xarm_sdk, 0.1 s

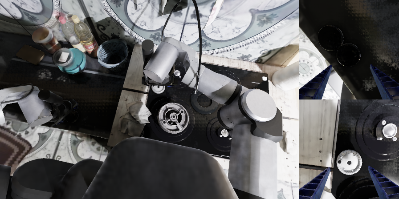R 433 12 144, 21 4 -98, 16 -99 0, 88. L 222 429 68, 11 18 -98, 85 -53 0, 85. Camera 139 -1 800, 31 6 -95, 19 -98 0
right.set_servo_cartesian([433.1, 11.8, 144.1, -179.7, -12.3, 9.3])
right.set_gripper_position(719)
left.set_servo_cartesian([222.0, 429.1, 67.7, -179.9, -12.1, 58.2])
left.set_gripper_position(703)

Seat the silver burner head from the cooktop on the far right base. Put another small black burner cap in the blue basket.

right.set_servo_cartesian([434.3, 12.2, 125.4, -180.1, -11.7, 9.6])
right.set_gripper_position(709)
left.set_servo_cartesian([219.7, 437.2, 38.3, -179.9, -12.1, 59.2])
left.set_gripper_position(705)
